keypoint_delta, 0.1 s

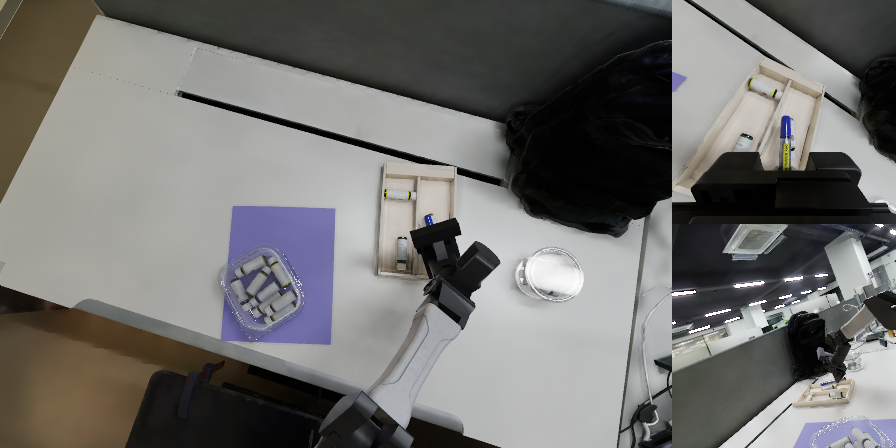R 235 852 120, 1 73 68, 93 -25 25, 16. Camera 905, 0 98 21, 100 0 0

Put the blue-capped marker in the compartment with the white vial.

R504516494504500498475509492
